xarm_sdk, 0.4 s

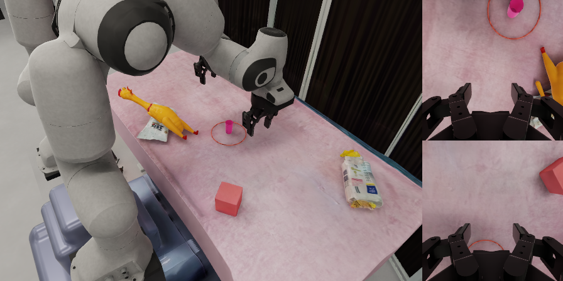R 522 -168 181, 0 0 -100, -100 -3 0, 62. L 548 187 176, 1 -2 -100, -95 -31 0, 58. Camera -1 -704 843, 38 60 -70, 84 -54 0
right.set_servo_cartesian([522.4, -167.7, 180.7, -180.0, 0.2, -88.3])
right.set_gripper_position(617)
left.set_servo_cartesian([548.0, 187.3, 175.5, -179.9, -1.2, -72.1])
left.set_gripper_position(577)

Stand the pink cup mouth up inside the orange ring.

right.set_servo_cartesian([522.4, -167.6, 180.7, -180.0, 0.2, -88.3])
left.set_servo_cartesian([538.4, 193.9, 178.5, -180.0, -0.2, -72.9])
left.set_gripper_position(581)
